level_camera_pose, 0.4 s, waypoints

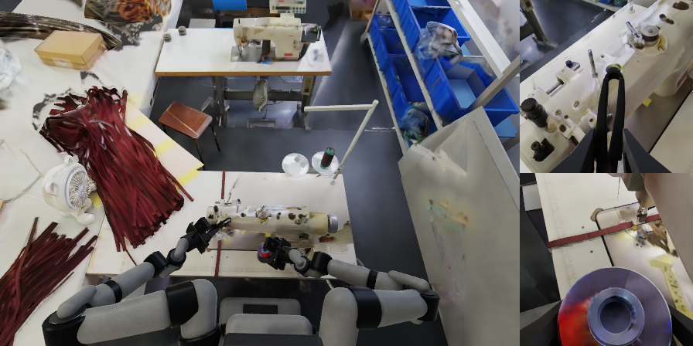R 41 1070 264, -76 60 27, 33 -1 95, 57. L -143 986 328, 67 45 59, 63 7 -77, 19. Camera 1270, 2 87 50, 100 -2 0
R510768316424560527533499595057 L464746332567545559563507423019

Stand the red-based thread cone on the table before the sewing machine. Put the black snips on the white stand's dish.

R509787315424559527533500594046 L465746332568545558562507422006
